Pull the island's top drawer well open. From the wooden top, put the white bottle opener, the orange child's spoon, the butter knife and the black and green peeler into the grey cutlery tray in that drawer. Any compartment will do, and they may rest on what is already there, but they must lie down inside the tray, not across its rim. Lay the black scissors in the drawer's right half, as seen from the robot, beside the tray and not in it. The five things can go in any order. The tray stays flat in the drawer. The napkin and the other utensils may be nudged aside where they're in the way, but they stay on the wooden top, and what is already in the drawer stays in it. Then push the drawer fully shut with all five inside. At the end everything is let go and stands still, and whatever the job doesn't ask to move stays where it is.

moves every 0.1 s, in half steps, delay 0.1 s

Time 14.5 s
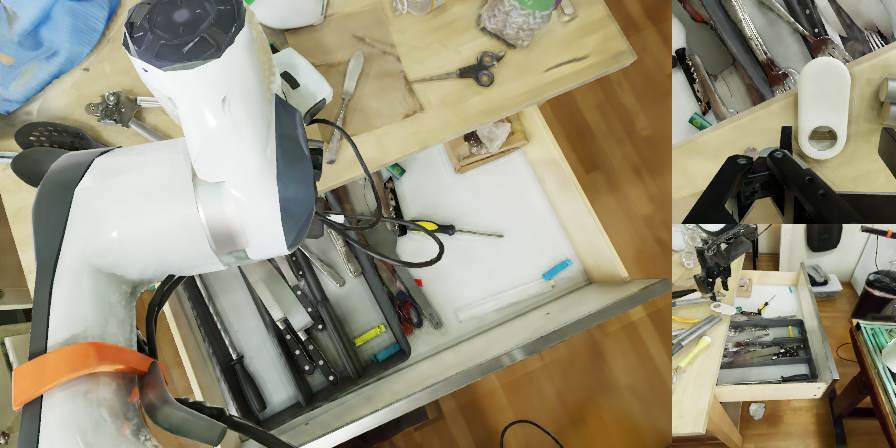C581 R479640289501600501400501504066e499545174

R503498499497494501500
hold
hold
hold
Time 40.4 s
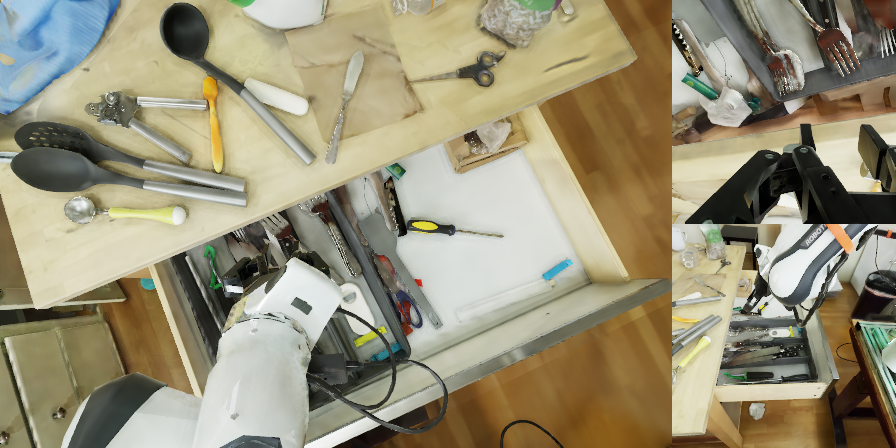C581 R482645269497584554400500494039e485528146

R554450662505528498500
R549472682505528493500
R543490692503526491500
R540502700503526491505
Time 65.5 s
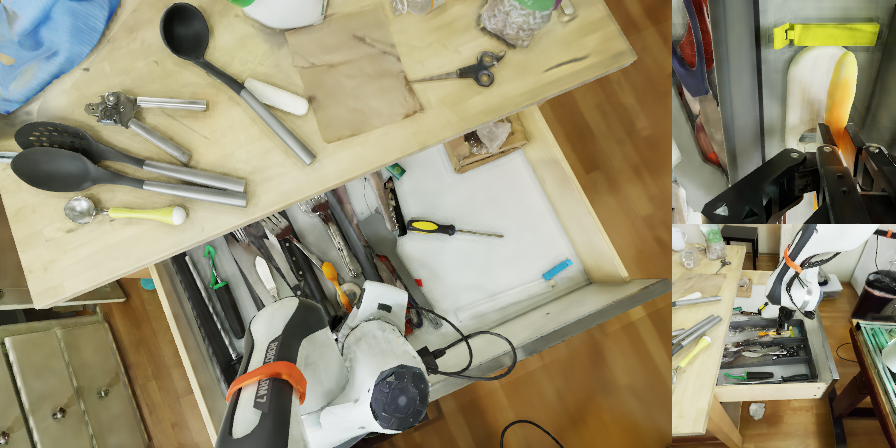C581 R506696244488597523412500453014e492543170

R503502527
R500504513
R497502503
R494500498
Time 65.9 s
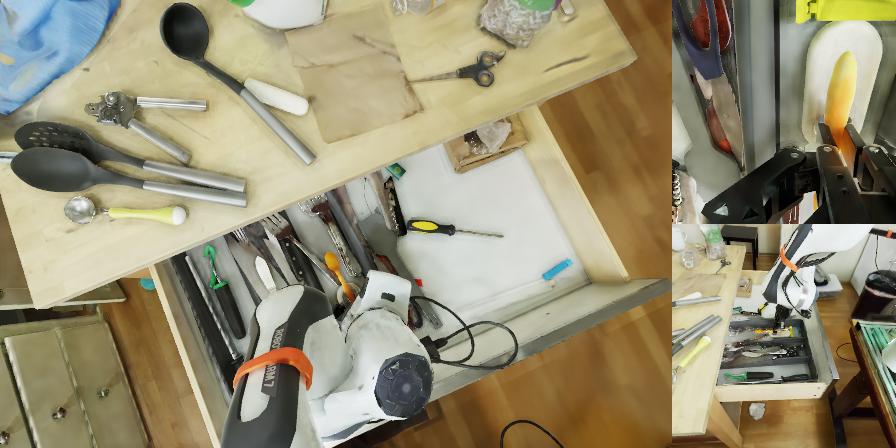C581 R507696248488596524411500454014e493544171

R495498496
R497496497
R499496497
R499496497
R499496497
R499496497
R499496497
R499496497
R499496497
R499496497
R499496497
R499496497
R499496497
R499496496
R501498496
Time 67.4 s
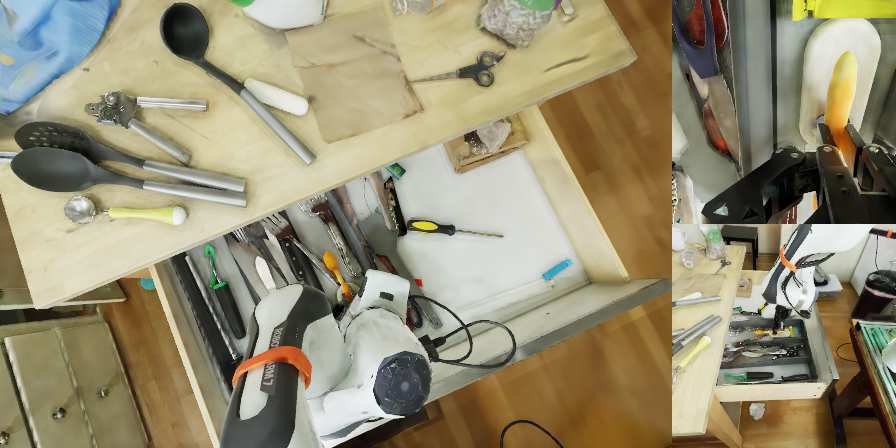C581 R506696248487596524411500454014e493544171

R501498496
R499500496
hold
hold
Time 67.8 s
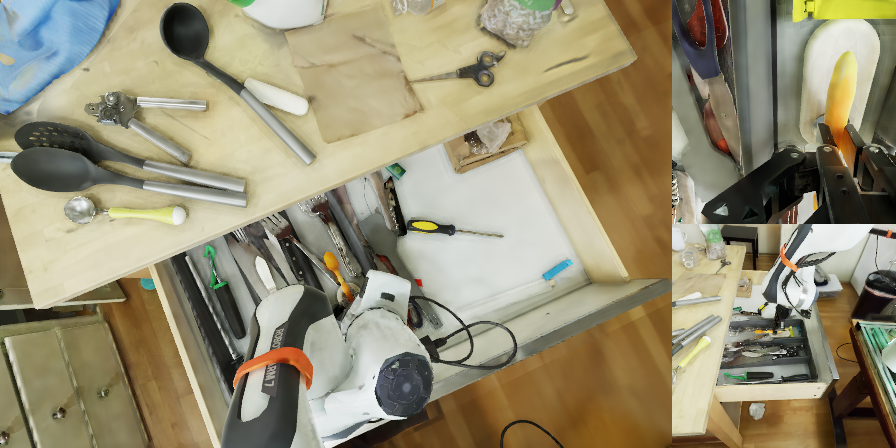C581 R506696247487596524411500454014e493544171

hold
hold
hold
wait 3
R502498501500500500514
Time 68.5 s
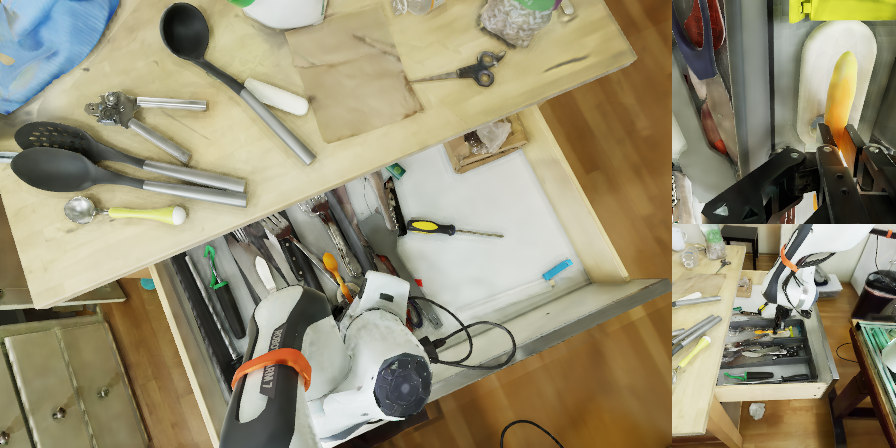C581 R506696247487596524411500454014e493544171

R502498501500500500511
R502498501500500500511
hold
R502478494
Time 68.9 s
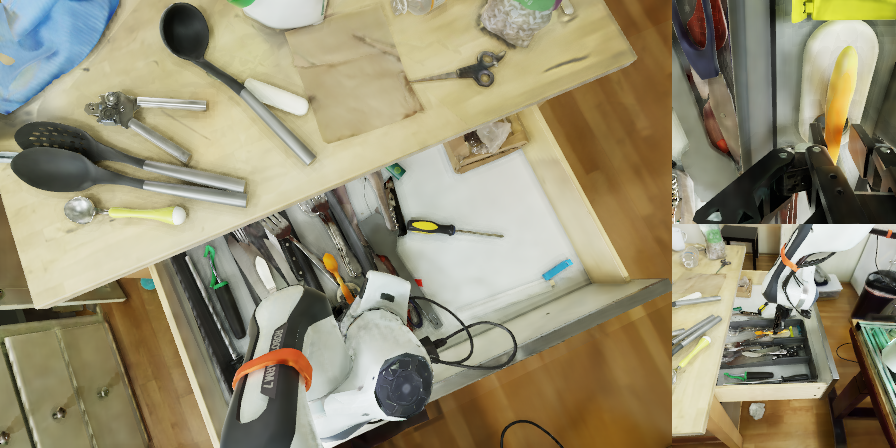C581 R506696247487596524411500454025e493543170

R505458487
R512422485
R517392483501502503500
R531382509505504504500
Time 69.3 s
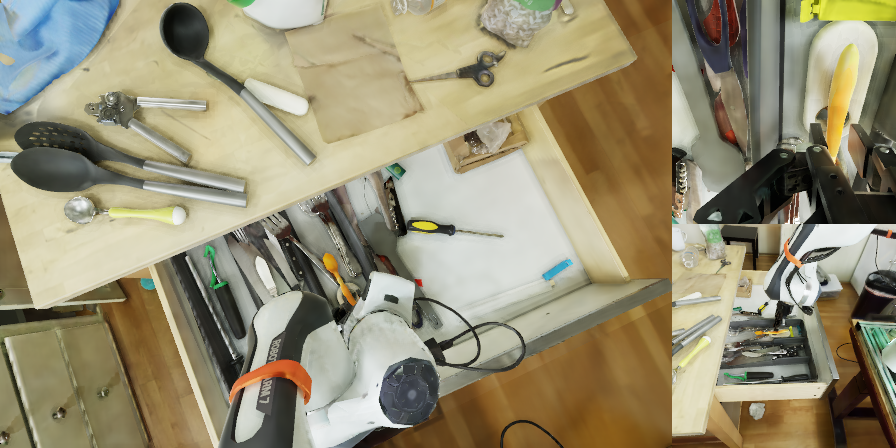C581 R509689247488596525412501452025e494539166

R541382534508506507500
R558390568514508509500
R570402594516508510500
R580410614516508510500
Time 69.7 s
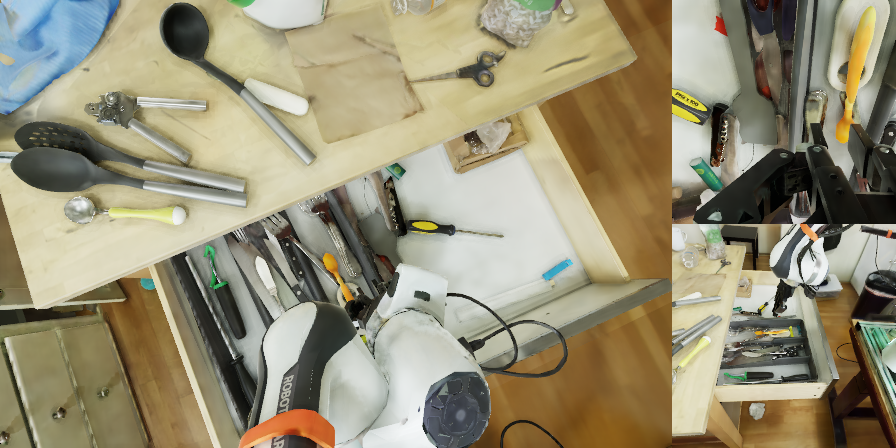C581 R516671254485594532411501455025e498532158

R585414629518508509500
R589416636518508509500
R589420641518506509500
R591426643517506506500
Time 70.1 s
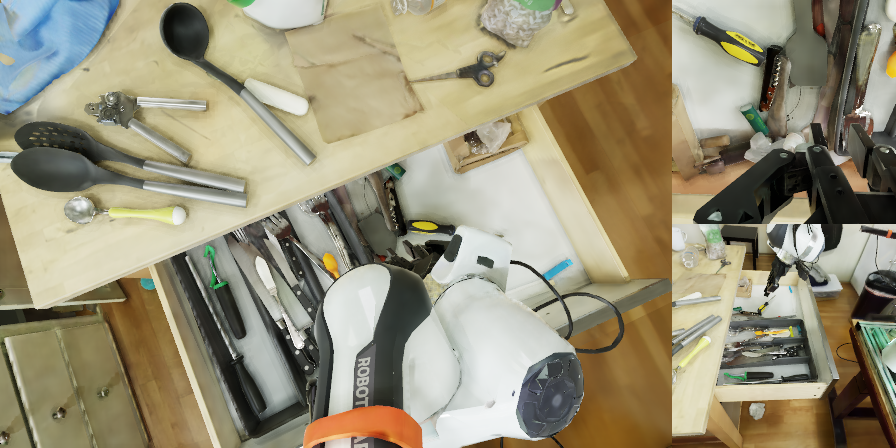C581 R527655271481588543409500459025e503531158

R594432647517504506500
R593446653518506504500
R593456659517506506500
R589474671517506506507
